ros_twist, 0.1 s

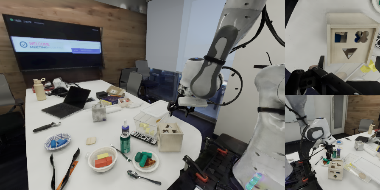R 388 -86 246, 19 -9 -98, 62 78 5, 88. Camera 40 505 609, 71 -62 -34, -65 -76 3

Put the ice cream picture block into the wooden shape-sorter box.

twist: {linear: {x: 0.000, y: 0.000, z: 0.000}, angular: {x: 0.00, y: 0.00, z: 0.00}}
gripper: {position: 0.088}
